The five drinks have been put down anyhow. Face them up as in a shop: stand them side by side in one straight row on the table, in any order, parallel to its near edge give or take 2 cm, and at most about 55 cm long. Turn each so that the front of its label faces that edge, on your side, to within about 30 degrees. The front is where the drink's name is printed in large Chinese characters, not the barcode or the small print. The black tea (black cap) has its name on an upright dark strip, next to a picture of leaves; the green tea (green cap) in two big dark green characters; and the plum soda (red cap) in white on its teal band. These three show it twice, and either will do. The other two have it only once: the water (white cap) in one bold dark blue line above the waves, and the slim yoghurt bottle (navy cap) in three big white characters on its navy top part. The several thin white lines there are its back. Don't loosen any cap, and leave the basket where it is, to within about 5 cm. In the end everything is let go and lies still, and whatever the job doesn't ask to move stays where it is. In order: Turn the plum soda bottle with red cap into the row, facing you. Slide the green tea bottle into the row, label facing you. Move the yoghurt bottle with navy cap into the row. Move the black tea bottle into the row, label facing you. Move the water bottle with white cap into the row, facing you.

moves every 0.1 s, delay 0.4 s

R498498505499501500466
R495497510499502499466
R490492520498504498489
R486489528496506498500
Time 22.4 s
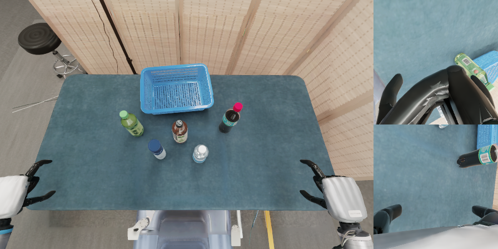C567 R594629259465582545486448584096e614562184 L387636259544580541499454589095e376562187

R488490522497504499500
R487492521496504499500
R486492527495507498500
R480488531496506499500
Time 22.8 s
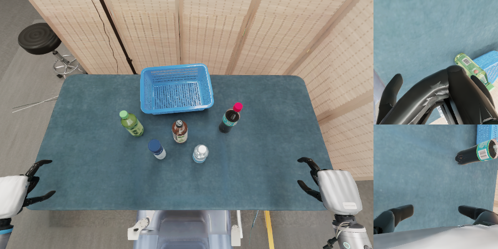C567 R592627265470585544489451587062e614560187 L387636259544580541499454589095e376562187

R480490530495507499500
R479491530495508499500
R478491530495507500500
R477492530495507500500
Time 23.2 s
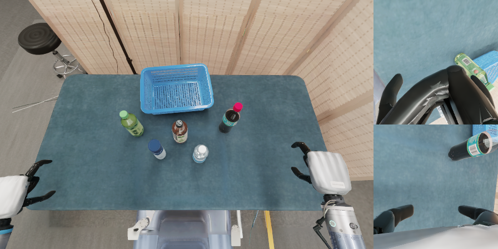C567 R587624275478589541495457590062e613557194 L387636259544580541499454589095e376562187

R477492531494508499500
R476493530494508500500
R476494530494509499500
R476496529493509499500
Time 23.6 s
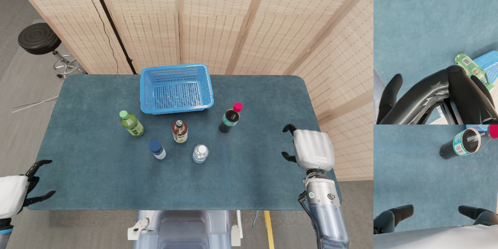C567 R580621287486592535504465594062e609557209 L387636259544580541499454589095e376562187

R474496529494509500500
R475497528493510499500
R473499527492510499500
R475499524493509500500
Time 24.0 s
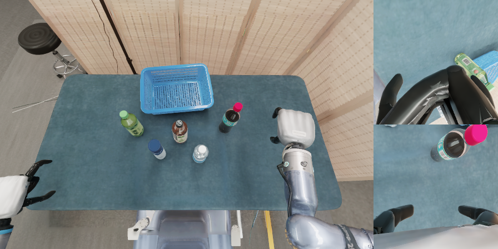C567 R572619299493596527516474595062e597558226 L387636259544580541499454589095e376562187

R476500520493509500500
R478500518493509500500
R479500515495508501500
R484500512496506501500
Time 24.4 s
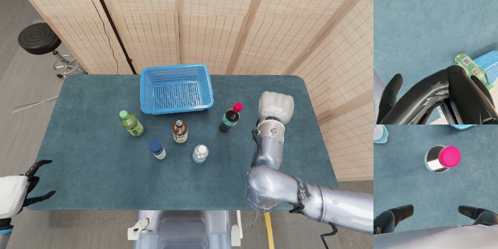C567 R563618311498599517529484594062e580558239 L387636259544580541499454589095e376562187

R490501506497503501500
R491500505498503501500
R492501505497504500500
R490501505497503500500
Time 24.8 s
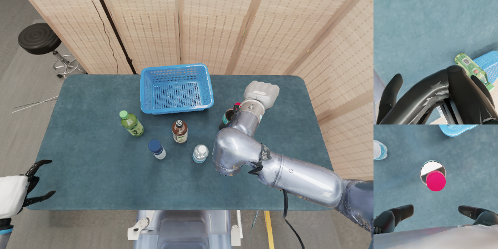C567 R555618318500600508540493591062e565558245 L387636259544580541499454589095e376562187

R491501504498502501500
R492500504498502501500
R493500504498503500500
R492501504498503500500
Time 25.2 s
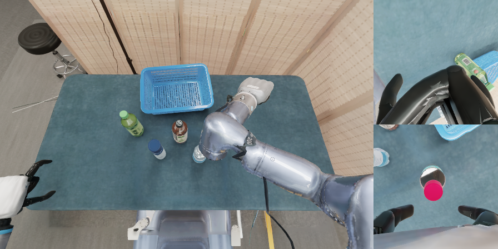C567 R552618320501600504545496589062e558559247 L387636259544580541499454589095e376562187

R494502502
R497501501
hold
hold
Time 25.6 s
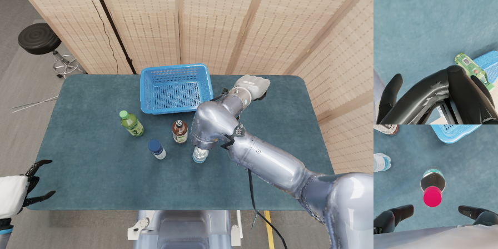C567 R550618322501600501548499587062e551559247 L387636259544580541499454589095e376562187

hold
hold
hold
hold
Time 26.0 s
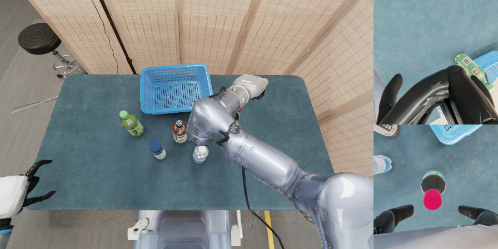C567 R549618322500600500549500587062e549560247 L387636259544580541499454589095e376562187

hold
R499504499
R499509498
R500511499
R501510500
R501508500
R502507500
R502507500
R502507500
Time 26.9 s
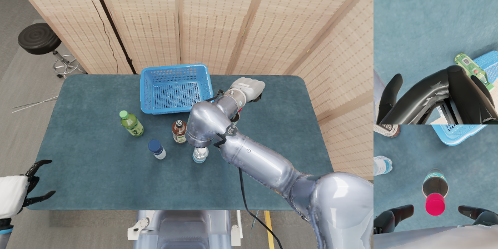C567 R548621322500600500549500587062e548561247 L387636259544580541499454589095e376562187

R502507500
R502504500
hold
hold
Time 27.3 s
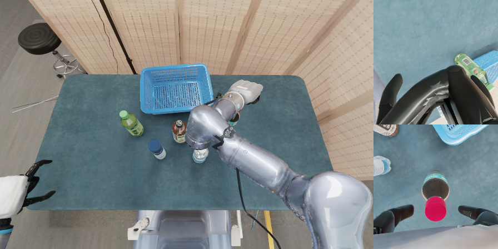C567 R548625321500600500549500587062e548563247 L387636259544580541499454589095e376562187

hold
hold
hold
hold
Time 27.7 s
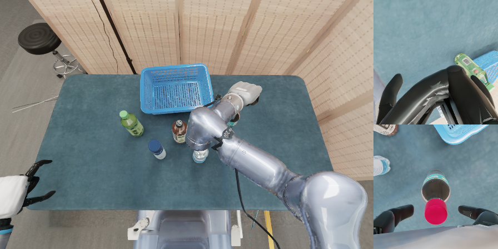C567 R548626321500600500549500587062e548564247 L387636259544580541499454589095e376562187

hold
R500500500500500500460
R500500500500500500460
R500500500500500500466
R500500500500500500473
R500500500500500500473
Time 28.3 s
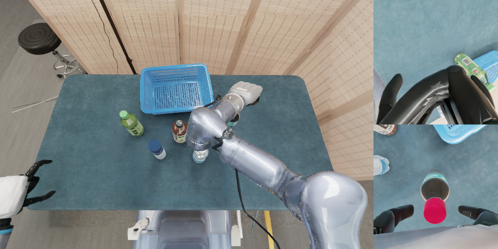C567 R548626321500600500549500587050e548564247 L387636259544580541499454589095e376562187

R500500500500500500473
R500496500
R500491500
R500487499500497500490
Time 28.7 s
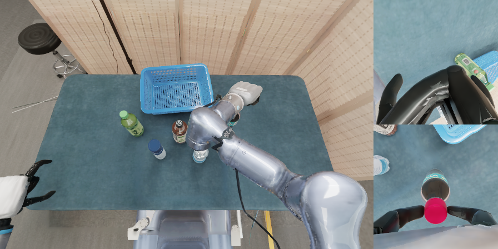C567 R548626321500600500549500587030e548564247 L387636259544580541499454589095e376562187

R500485499501494500490
R501489496501490500490
R502493495501487500490
R502495493501485500490
R502495493501483500490
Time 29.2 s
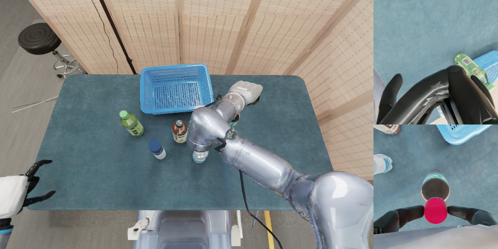C567 R547624320500600499546501589030e551562247 L387636259544580541499454589095e376562187

R501495492501482500490
R502495493502481499490
R502496493502481499490
R502496492501482500490
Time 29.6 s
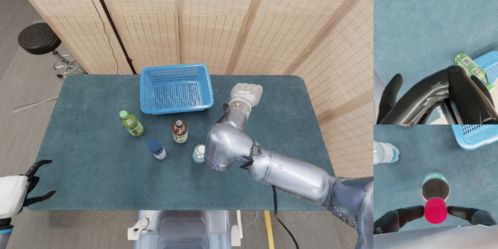C567 R547623317499600499527501596030e564559246 L387636259544580541499454589095e376562187

R501495492501482500490
R501495492501481500490
R501496492501481500490
R501496492501482499490
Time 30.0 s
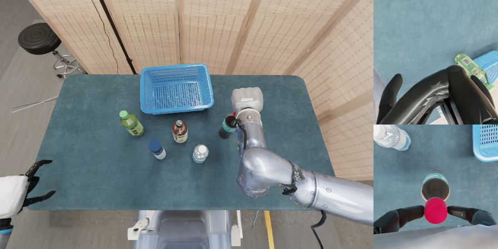C567 R546623313500600499500501600030e580556240 L387636259544580541499454589095e376562187

R500496492502482499490
R500496492502481500490
R500496492501481500490
R500495493501481500490
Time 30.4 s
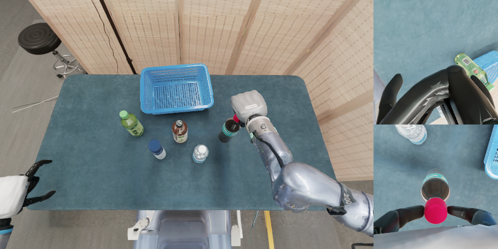C567 R546623308500600499472501596030e592552230 L387636259544580541499454589095e376562187

R500494494501482500490
R501495493501482500490
R500495493502481500490
R500496493501481500490
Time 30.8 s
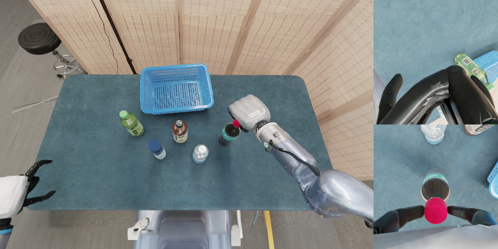C567 R545623304500600499447501585030e601550221 L387636259544580541499454589095e376562187

R500496493501482500490
R499496493501483500490
R499499494501486500490
R498501495501489501490
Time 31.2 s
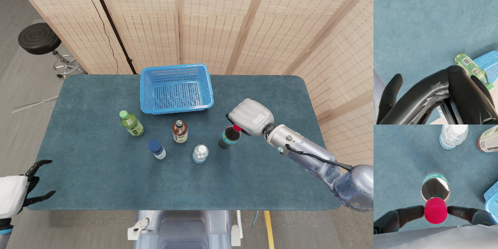C567 R545622300500600499426501567030e605549214 L387636259544580541499454589095e376562187

R498503498501494501490
R498504501
R499504502500498500490
R499503502
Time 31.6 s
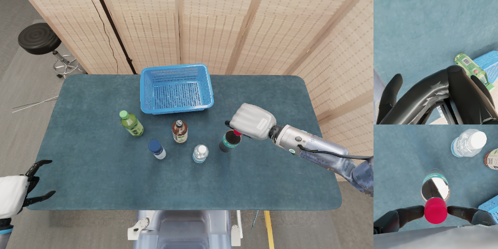C567 R545623296501600499413501549030e607551212 L387636259544580541499454589095e376562187

R499503502
R498501501
hold
hold
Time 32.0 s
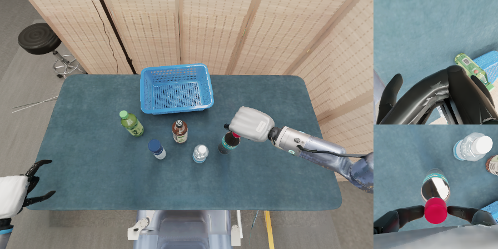C567 R545625296500600499411501545030e607554213 L387636259544580541499454589095e376562187

hold
R499501499500499501535 L500500500500500500467
R499501499500499501535 L500500500500500500467
R499501500500500500524 L500500500500500500489
R501499501501500500506
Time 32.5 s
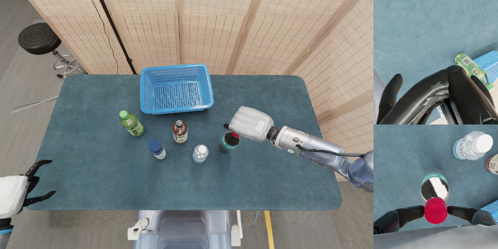C567 R545626296500600500411501545030e607555213 L387636259544580541499454589095e376562187

hold
hold
hold
R500494501 L503498504499501501500
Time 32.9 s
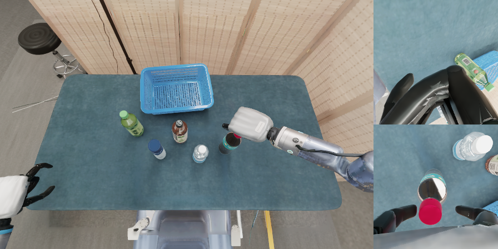C567 R544626296500600500410500544054e607556213 L387636259544580541499454589063e376562187

R500488501 L507497508498503502500
R503482500 L515493517497506504500
R505481499 L520490523495508505500
R505487500 L515492517497505503500
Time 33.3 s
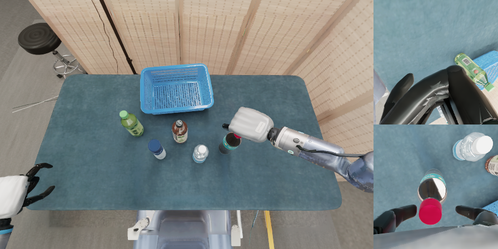C567 R545626296500600500410500544054e607555213 L387636259544580541499455589063e376562188

R514492500500502500500 L514493518497505504500
R524492499500504500500 L520494523495507506500
R527492499500504500500 L522490526496509506500
R530493498500503500500 L521493524496508505500
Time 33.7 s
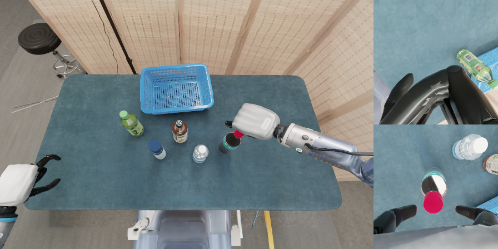C567 R546620296500600500410500544054e607551211 L393633266543584534508459591063e377555193

R534495498500504500500 L521494524496508506500
R538495499500504500500 L523494525496508506500
R537500498500504500500 L522495525496508507500
R536506498500504500500 L522496525496508507500
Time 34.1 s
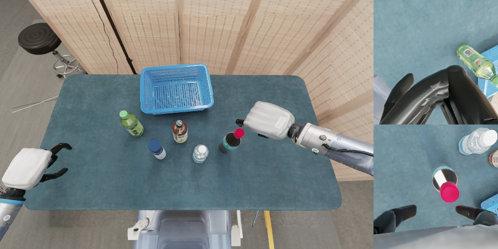C567 R554617295500600500412500547055e608550208 L400630275539589525520466592063e379548201

R535509498500504500500 L522496525497508507500
R531511498500503500500 L523497526497509507500
R527512498500503500500 L523498527497509508500
R522511498 L521498525498508507500
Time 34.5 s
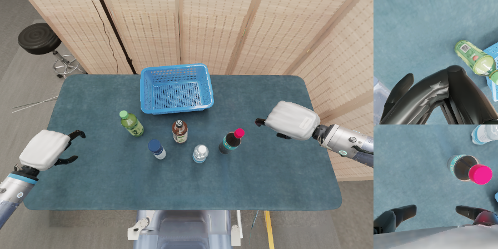C567 R569616295500600500415500552055e610551203 L409629285532593515534474590063e383542208

R512506499 L522499524498508507500
R503502499 L523500526498508508500
L524500524498508507500
L522500523498508507500
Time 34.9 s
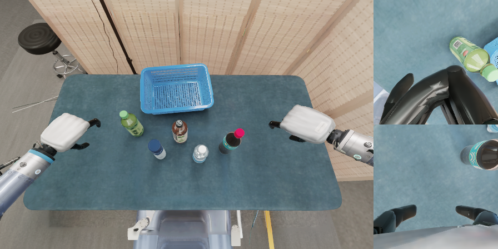C567 R582621294500600500417500556055e611555201 L419628295524597507547482586063e388538216

L521500522499508507500
L520499520499507506500
L515501514499505504500
L512501512500504504500
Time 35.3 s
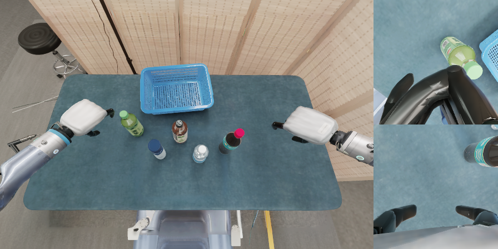C567 R583622294500600500417500556055e611556201 L427628305513599502558490581063e393537223

L510501509499503503500
L509500508500503502500
L506500507500503502500
L506501505500502502500
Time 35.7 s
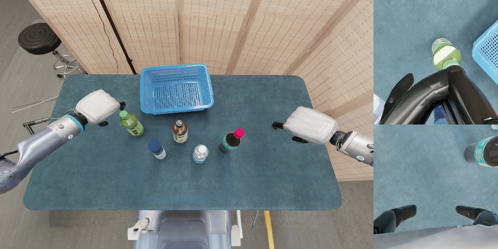C567 R584622294500600500417500556055e611556201 L434628313506600501565496576063e397537229

L506500506500502502500
L507500505499502501500
L505499506500502502500
L504500503
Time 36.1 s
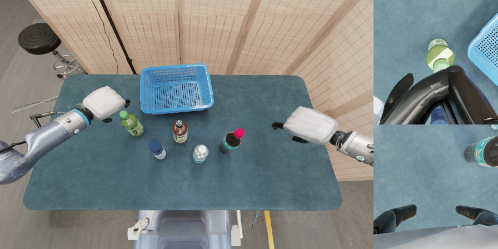C567 R584622294500600500417500556055e612556201 L437628316503600500568498573063e399538231

L502501501
hold
hold
hold
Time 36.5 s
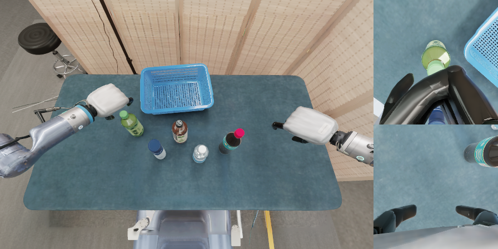C567 R583622294500600500417500556055e612556201 L439627318501600500570500572063e401538233

L501505500
L501509499
L500511499
L498511499
L499510499
L499508500
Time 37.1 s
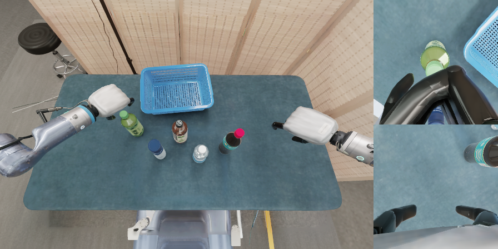C567 R583622294500600500417500556055e612556201 L439629318500600500570500571063e401539233

L499507500
L499507500
L499508499
L498506499
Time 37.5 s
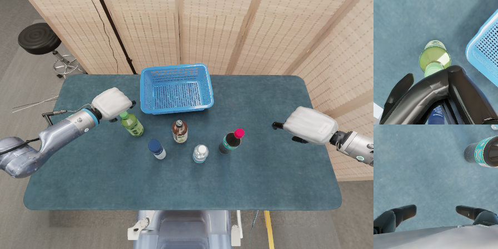C567 R583622294500600500417500556055e612556201 L439633318500600500570500571063e401542234

L499503500
hold
hold
hold
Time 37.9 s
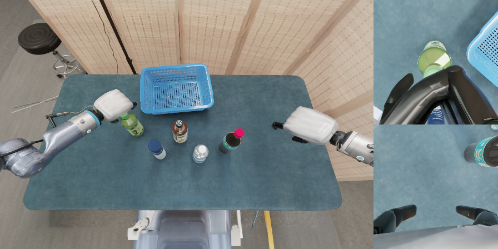C567 R583622294500600500417500556055e612556201 L439635318500600500570500571063e401544235

hold
L500500500500501500460
L500500500500501500460
L499500500500500501465
L499500500500500500476
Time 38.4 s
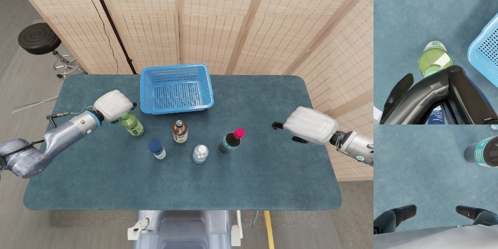C567 R583622294500600500417500556055e612556201 L439636318500600500570500572063e401544235

L500500499500500500476
L499500499500500501476
L500496499
L500492499
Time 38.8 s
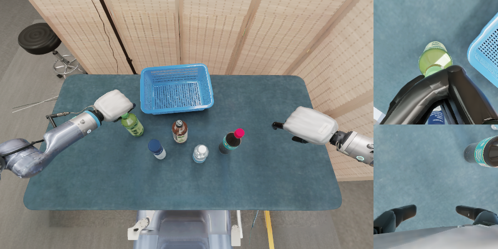C567 R583622294500600500417500556055e612556201 L439636318500600500570500571028e401544235

L504488495501504500490
L508485491502507499490
L511489483502511500490
L513493477502513500490
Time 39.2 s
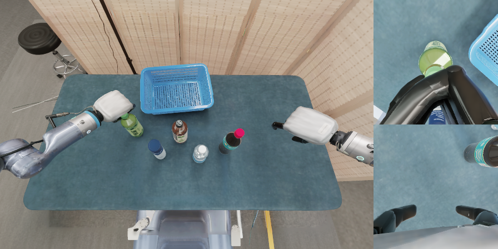C567 R583622294500600500417500556055e612556201 L439636317500600499570501572028e401544235

L515496474502515500490
L514496476501514500490
L511495481501511500490
L510497486502509500490
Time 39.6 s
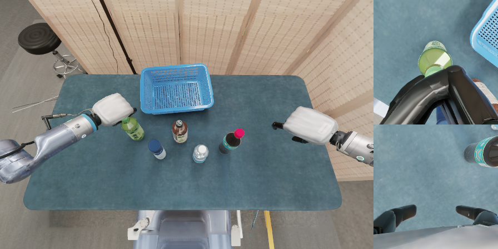C567 R583622294500600500417500556055e612556201 L442633311500600499577501563028e400540232

L510498489502507499490
L508500491501506499490
L506500493501505500490
L505501497501503500490
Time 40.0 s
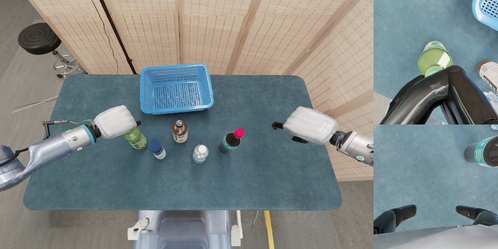C567 R583622294500600500417500556055e612556201 L447633301499600498587501549028e399538231

L505502498
L504504499
L504504499501501498490
L504503500
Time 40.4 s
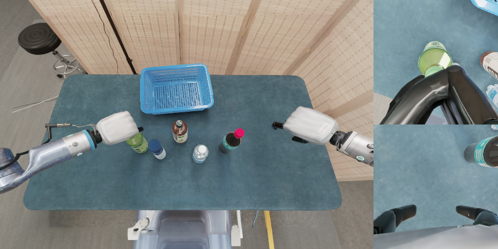C567 R583622294500600500417500556055e612556201 L449634297499600499590501543028e399539231

L503502500
L502501500
L502501499
L502501499
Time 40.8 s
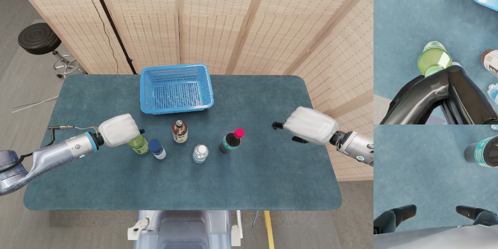C567 R583622294500600500417500556055e612556201 L449636296500600500591501541028e398540231

L502502499
L502502499
L502501499
L501501499
L501501499
L501501499500501500540
L501501499500501500540
L502501499500501500540
L501500500500500500523
L501500500500500500514
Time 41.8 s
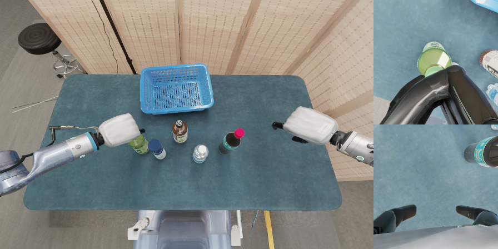C567 R583622294500600500417500556055e612556201 L450636297500600500591500541030e398541231

L501500500500500500506
hold
hold
hold
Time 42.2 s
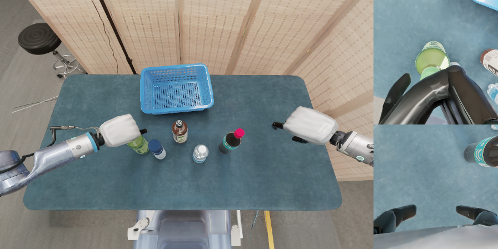C567 R583622294500600500417500556055e612556201 L450636296500600500591500541073e398541232

L500495500
L500490500
L500484501
L502482499
L512488495500496501500
L521495492500493500500
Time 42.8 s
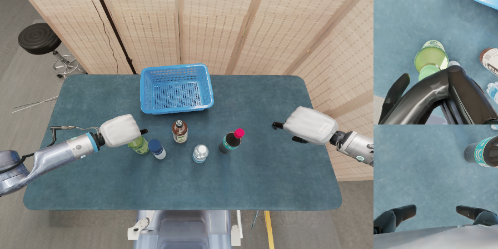C567 R583622294500600500417500556055e612556201 L450635296500600500591500540074e398540231

L527502488499491499500
L523506490498490499500
L523508487496491497500
L517505492498493498500
